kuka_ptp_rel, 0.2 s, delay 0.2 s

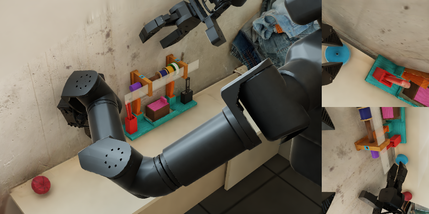R joints -87 -33 81 -105 32 -10 58, 523 107 306, 52 53 -67, -17 83 53, 108. L joints -40 51 -37 -93 -5 55 -73, 515 298 50, 17 -30 -94, -86 -51 0, 31. Camera -318 775 904, 60 -51 -61, -65 -76 0

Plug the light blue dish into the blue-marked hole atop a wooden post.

L: PTP_REL {A1 0.23, A2 -0.34, A3 0.00, A4 0.51, A5 -0.01, A6 -0.41, A7 0.40}
L: GRIP(26.4)
